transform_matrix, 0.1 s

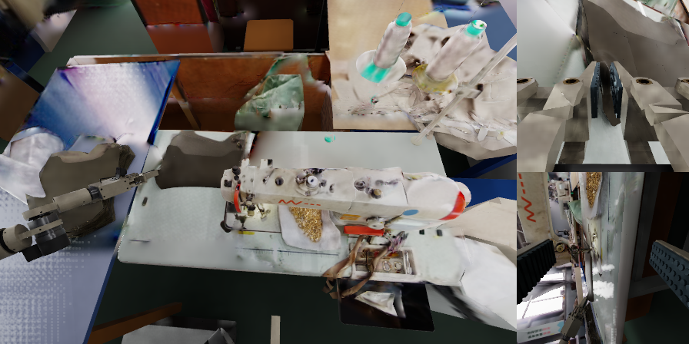R 231 -455 69, 95 0 -31, -31 1 -95, 76. L 638 -1 43, 62 -47 -62, -21 -87 45, 9. Camera 342 -453 747, 40 9 -91, 6 -100 -7
right matrix: -0.005 -0.311 0.950 0.231 -1.000 0.008 -0.003 -0.455 -0.006 -0.950 -0.311 0.069; gripper: 0.076
left matrix: 0.751 -0.213 0.625 0.638 0.148 -0.868 -0.474 -0.001 0.643 0.448 -0.621 0.043; gripper: 0.009

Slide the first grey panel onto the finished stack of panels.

left matrix: 0.743 -0.095 0.662 0.645 0.254 -0.876 -0.411 -0.006 0.619 0.473 -0.627 0.036; gripper: 0.000
